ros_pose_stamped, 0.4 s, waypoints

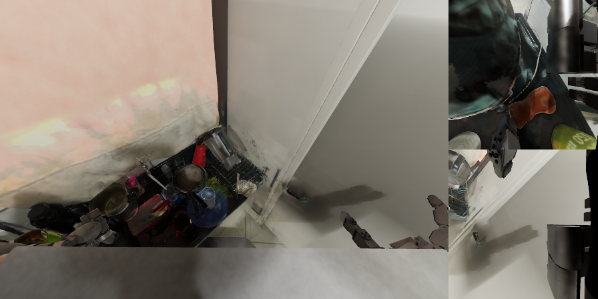R 185 -448 446, 93 1 -37, 0 100 2, 162, tips -100 4 163, -213 -171 119, -193 -198 119, -52 -80 42, -35 -101 42. L 92 714 59, -10 -22 -97, -88 48 -1, 139, tips -108 18 158, -183 168 132, -161 191 134, -46 83 41, -29 103 40. Base. Camera 36 1 942, 66 1 -75, 1 -100 -1
right_pose: {position: {x: 0.1851, y: -0.4482, z: 0.4464}, orientation: {x: 0.005, y: 0.828, z: 0.007, w: 0.561}}
right_gripper: {position: 0.1620}
right_thumb: {thumb_x: -0.1004, thumb_y: 0.0039, thumb_z: 0.1631}
right_index: {index_x: -0.2133, index_y: -0.1711, index_z: 0.1191}
right_middle: {middle_x: -0.1932, middle_y: -0.1978, middle_z: 0.1189}
right_ring: {ring_x: -0.0516, ring_y: -0.0802, ring_z: 0.0416}
right_little: {little_x: -0.0345, little_y: -0.1010, little_z: 0.0419}
left_pose: {position: {x: 0.0918, y: 0.7144, z: 0.0586}, orientation: {x: 0.506, y: -0.854, z: 0.068, w: 0.101}}
left_gripper: {position: 0.1395}
left_thumb: {thumb_x: -0.1077, thumb_y: 0.0184, thumb_z: 0.1585}
left_index: {index_x: -0.1835, index_y: 0.1676, index_z: 0.1324}
left_middle: {middle_x: -0.1605, middle_y: 0.1905, middle_z: 0.1342}
left_ring: {ring_x: -0.0465, ring_y: 0.0834, ring_z: 0.0409}
left_little: {little_x: -0.0285, little_y: 0.1034, little_z: 0.0403}
base: {forward: 0.0000, left: 0.0000, turn_left: 0.000}

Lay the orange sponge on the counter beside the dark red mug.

right_pose: {position: {x: 0.1850, y: -0.4481, z: 0.4468}, orientation: {x: 0.005, y: 0.828, z: 0.007, w: 0.561}}
right_thumb: {thumb_x: -0.1003, thumb_y: 0.0036, thumb_z: 0.1631}
right_index: {index_x: -0.2126, index_y: -0.1706, index_z: 0.1198}
right_middle: {middle_x: -0.1931, middle_y: -0.1977, middle_z: 0.1190}
right_ring: {ring_x: -0.0518, ring_y: -0.0803, ring_z: 0.0411}
right_little: {little_x: -0.0345, little_y: -0.1009, little_z: 0.0418}
left_pose: {position: {x: 0.0927, y: 0.7143, z: 0.0541}, orientation: {x: 0.506, y: -0.854, z: 0.069, w: 0.101}}
left_gripper: {position: 0.1374}
left_thumb: {thumb_x: -0.1072, thumb_y: 0.0182, thumb_z: 0.1585}
left_index: {index_x: -0.1831, index_y: 0.1673, index_z: 0.1327}
left_middle: {middle_x: -0.1602, middle_y: 0.1902, middle_z: 0.1345}
left_ring: {ring_x: -0.0467, ring_y: 0.0835, ring_z: 0.0403}
left_little: {little_x: -0.0286, little_y: 0.1034, little_z: 0.0402}
